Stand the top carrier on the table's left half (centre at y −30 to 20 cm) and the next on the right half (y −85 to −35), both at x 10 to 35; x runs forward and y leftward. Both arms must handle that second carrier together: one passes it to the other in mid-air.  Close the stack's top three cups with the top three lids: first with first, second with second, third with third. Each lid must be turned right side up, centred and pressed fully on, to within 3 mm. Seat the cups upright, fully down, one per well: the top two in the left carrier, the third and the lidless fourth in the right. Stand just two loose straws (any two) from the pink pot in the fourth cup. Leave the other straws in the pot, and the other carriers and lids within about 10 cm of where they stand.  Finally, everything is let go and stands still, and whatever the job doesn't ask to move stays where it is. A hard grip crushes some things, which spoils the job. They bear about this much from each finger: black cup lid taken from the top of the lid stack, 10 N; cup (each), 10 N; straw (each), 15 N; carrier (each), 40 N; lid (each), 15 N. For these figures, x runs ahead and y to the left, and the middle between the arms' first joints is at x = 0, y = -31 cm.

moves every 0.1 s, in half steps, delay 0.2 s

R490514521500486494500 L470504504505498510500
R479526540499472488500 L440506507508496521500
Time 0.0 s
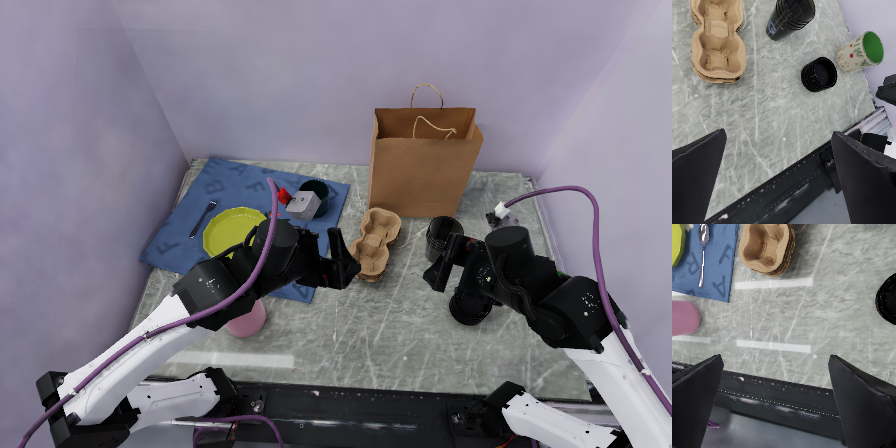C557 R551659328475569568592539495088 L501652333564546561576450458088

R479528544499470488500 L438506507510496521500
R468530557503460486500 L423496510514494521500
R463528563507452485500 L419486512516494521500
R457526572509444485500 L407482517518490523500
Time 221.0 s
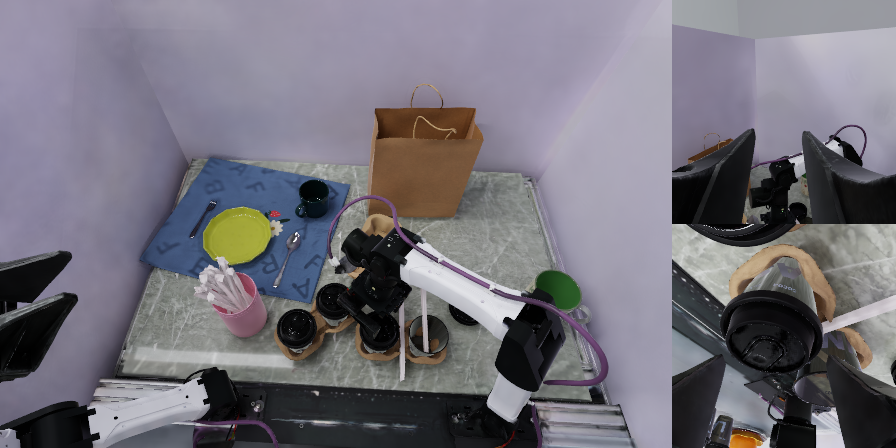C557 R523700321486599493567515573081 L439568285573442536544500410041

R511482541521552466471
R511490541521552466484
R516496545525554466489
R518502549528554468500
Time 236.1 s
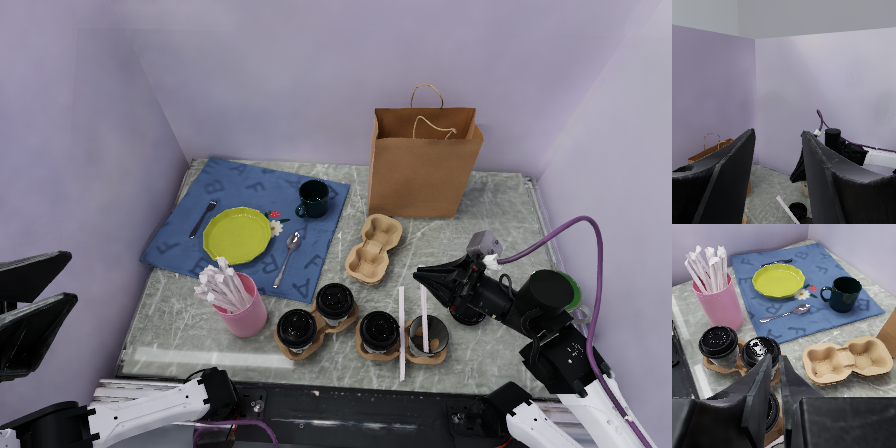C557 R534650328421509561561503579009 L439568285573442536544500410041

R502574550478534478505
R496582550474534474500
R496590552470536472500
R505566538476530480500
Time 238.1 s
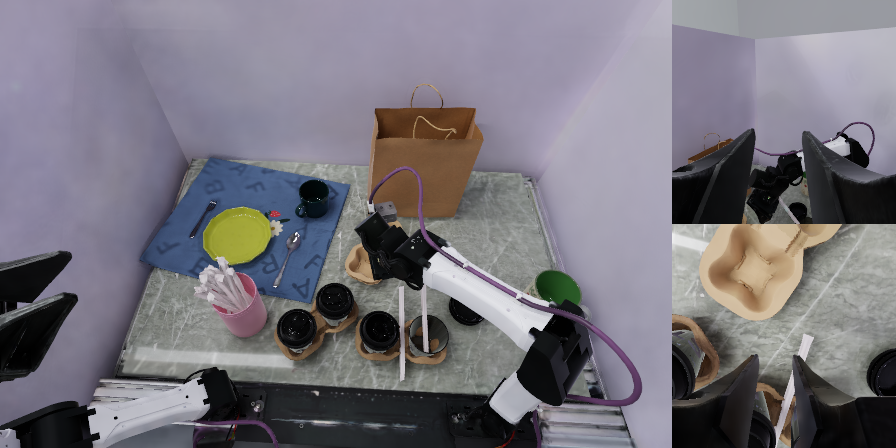C557 R528695353500583555598489516030 L439568285573442536544500410041

R558540467462544455500
R557538465462544453500
R558546471464540457500
R558550473469534460500
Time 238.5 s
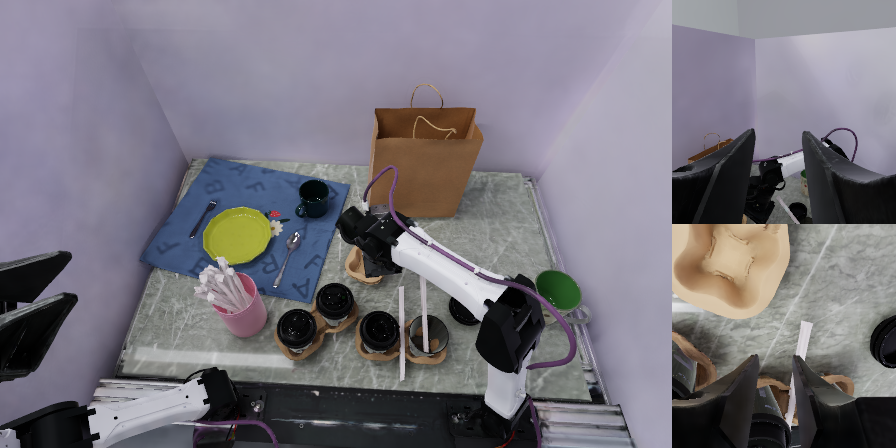C557 R528703353521590537597477500030 L439568285573442536544500410041

R558540473475526464500
R555528466480516470500
R551516464486510475500
R549512462488506477500
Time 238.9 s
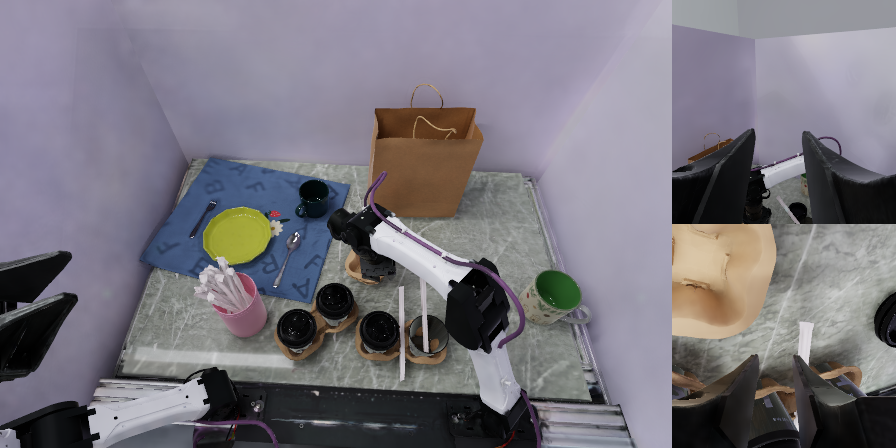C557 R530711353533591525594468491030 L439568285573442536544500410041

R551516460486504477500
R549514462488504477500
R547512464490504479500
R545510466490504481500
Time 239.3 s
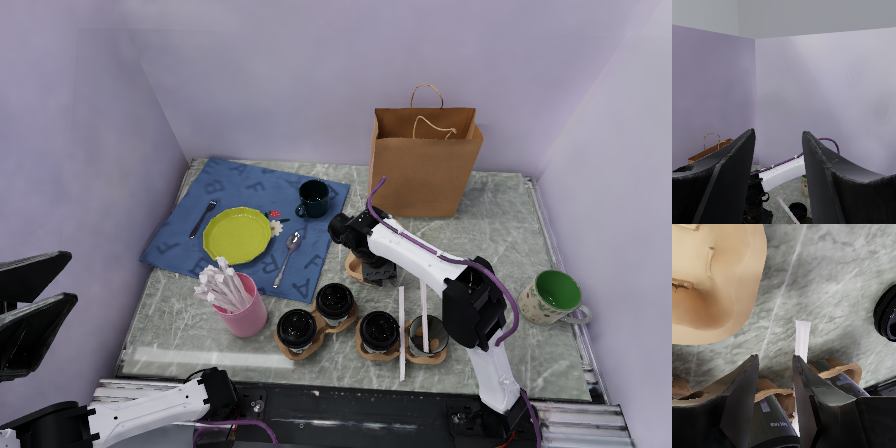C557 R532713351537591521593465490030 L439568285573442536544500410041

R544510466490502481500
R540504471493502483500
R536498473495502484500
R534494477495502484500
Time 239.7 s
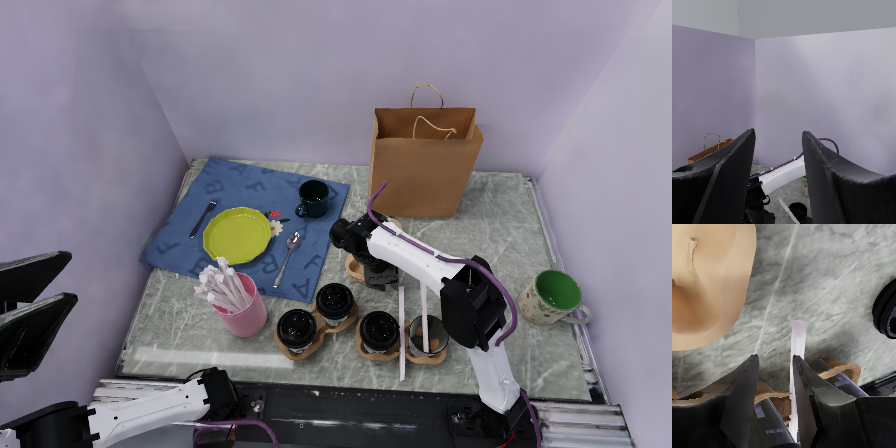C557 R533716349539590518592462491030 L439568285573442536544500410041

R534492477495502484500
R534490477495502484500
R534490477495502484500
R532490477495502486500
R529488482497500488500
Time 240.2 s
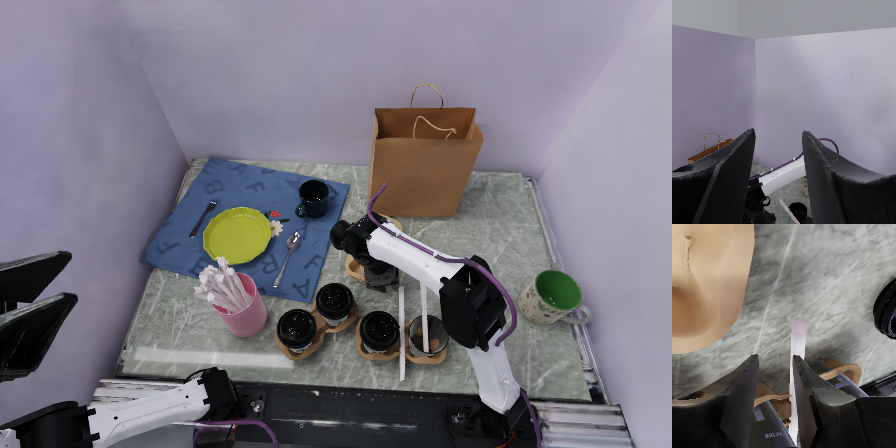C557 R534717348540590518592461491030 L439568285573442536544500410041

R519486488497500492500
R510484495
R504488498
R498494500
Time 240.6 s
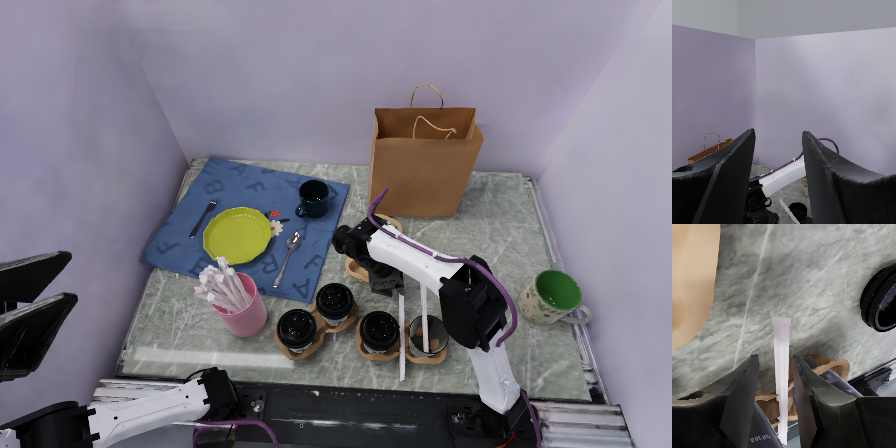C557 R538717346545588515589456491030 L439568285573442536544500410041

R496496502
R496500504
R496500502
R496500502
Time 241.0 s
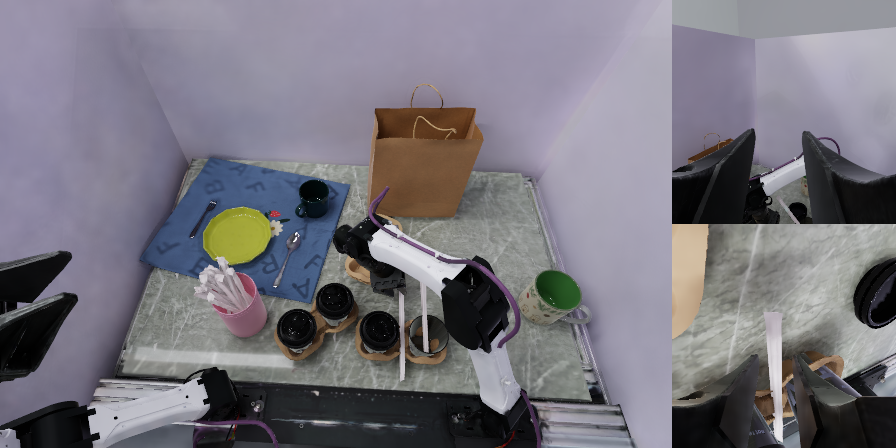C557 R538715345546588515589455491030 L439568285573442536544500410041

R496500502
R496500502
R496500502
R496502502
R496500502
R496500502
R499512508502500502500
R501524512504498504500
R505530514
R513536511
R517532509
R517530507
R516526505
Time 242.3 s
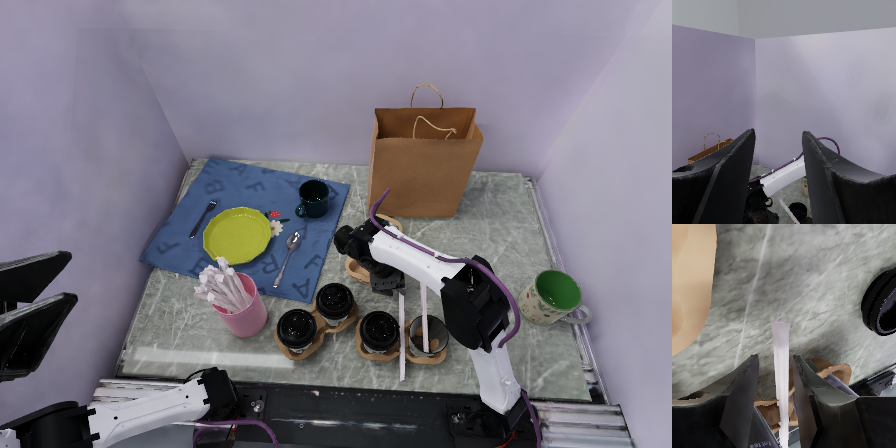C557 R539719347544588516590457490030 L439568285573442536544500410041

R518524503498498498500
R516518501
R514514503
R512512499
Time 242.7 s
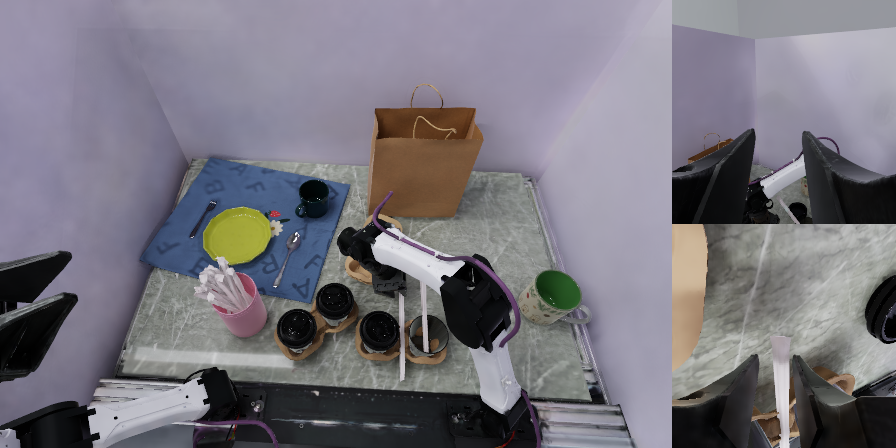C557 R540721347544588516590457489030 L439568285573442536544500410041

R512512497
R512512497
R512512497
R510508499498496496476
